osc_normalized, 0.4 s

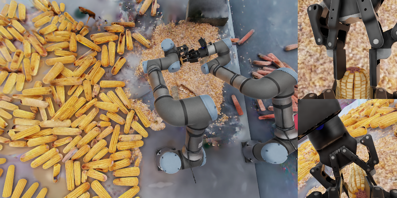R 688 116 122, -13 94 -33, 87 -5 -49, 42. L 686 135 76, 5 -41 -91, -99 -12 1, 51. Camera 124 416 1240, 25 -2 -97, -8 -100 0

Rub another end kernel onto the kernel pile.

[-0.002, 0.004, 0.033, 0.000, 0.000, 0.000, 0.05, -0.004, 0.000, -0.007, 0.000, 0.000, 0.000, 0.76]
